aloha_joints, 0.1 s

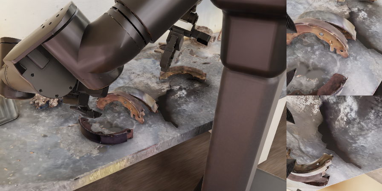R joints -44 -55 75 -90 84 -44 -13, 328 -127 102, -2 73 -69, -30 65 70, 56. L joints -38 50 -53 -66 -52 -66 -18, 367 195 105, -2 -66 -75, -27 72 -63, 56. Camera -166 719 635, 47 -68 -56, -82 -57 0
[-0.668, 0.869, -0.928, -1.154, -0.916, -1.154, -0.319, 0.59, -0.772, -0.953, 1.300, -1.570, 1.469, -0.763, -0.218, 0.59]

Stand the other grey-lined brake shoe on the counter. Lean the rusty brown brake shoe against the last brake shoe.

[-0.725, 0.867, -0.987, -1.217, -0.727, -1.097, -0.723, 0.60, -0.854, -1.000, 1.309, -1.659, 1.468, -0.901, -0.003, 0.60]
